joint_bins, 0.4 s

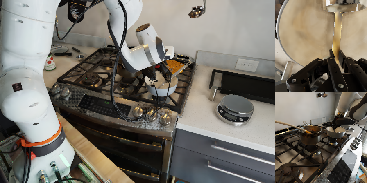R joints -15 23 6 -126 -55 174 62, 637 -62 99, 43 -15 -89, 32 95 0, 15. Camera -78 -522 640, 58 56 -60, 69 -73 -2

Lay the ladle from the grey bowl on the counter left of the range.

77 103 198 133 227 69 38 1
